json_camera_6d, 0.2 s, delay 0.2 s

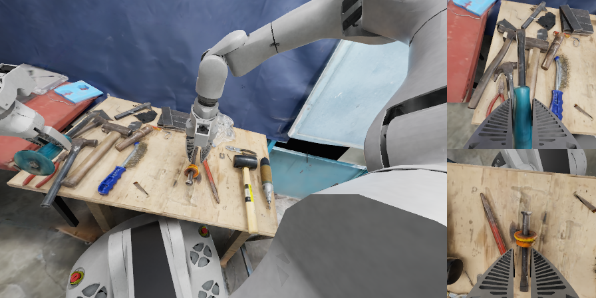R -102 35 669, -23 71 67, -97 -16 -17, 32. L -468 -10 508, -14 40 91, 99 10 10, 39. Base. Head -27 47. Camera 577, 23 -70 -68
{"right": {"position": [-0.102, 0.035, 0.669], "rotation": [0.015, 0.689, -0.725, -0.973, -0.158, -0.170], "gripper": 0.032}, "left": {"position": [-0.468, -0.010, 0.508], "rotation": [0.052, -0.912, 0.407, 0.989, 0.103, 0.105], "gripper": 0.039}, "base": [0.000, 0.000, 0.000], "head": [-0.479, 0.822]}

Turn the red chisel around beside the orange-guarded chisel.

{"right": {"position": [-0.072, 0.040, 0.651], "rotation": [0.156, 0.669, -0.726, -0.964, -0.057, -0.259], "gripper": 0.044}, "left": {"position": [-0.468, -0.010, 0.507], "rotation": [0.052, -0.912, 0.407, 0.989, 0.103, 0.105], "gripper": 0.000}, "base": [0.000, 0.000, 0.000], "head": [-0.479, 0.819]}
